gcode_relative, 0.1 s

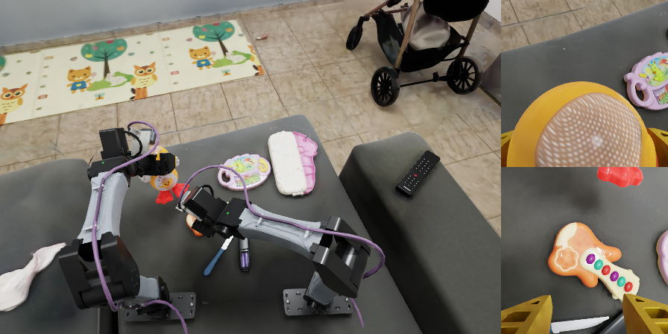R 227 98 143, 42 36 -83, 84 -50 20, 47. L 390 245 208, 64 -29 -72, -20 -96 21, 83. Camera -109 -17 935, 54 -3 -84, -3 -100 1

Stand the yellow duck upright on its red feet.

T1 G91 G1 X-4.1 Y1.6 Z-3.8 A0.3 B2.1 C-3.6 S46.2
T2 G91 G1 X-4.9 Y5.9 Z-1.5 A0.7 B-1.4 C-0.6 S42.3
